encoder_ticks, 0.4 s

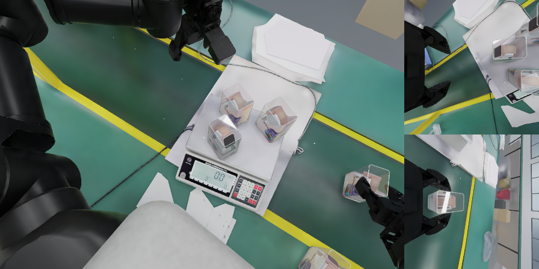R joints -81 -42 111 -72 -89 7 0, 660 -179 117, 65 40 -64, 53 -85 1, 67. L joints -111 77 -113 -112 -10 31 -89, 430 447 273, 1 21 -98, -99 11 1, 84. Camera 154 34 884, 22 29 -93, 80 -61 0
1128,1572,3313,1223,1034,2123,2049,67,783,2924,761,773,1935,2396,1038,84

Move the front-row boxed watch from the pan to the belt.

1149,1588,3314,1251,1036,2107,2057,83,783,2924,761,773,1935,2396,1038,83
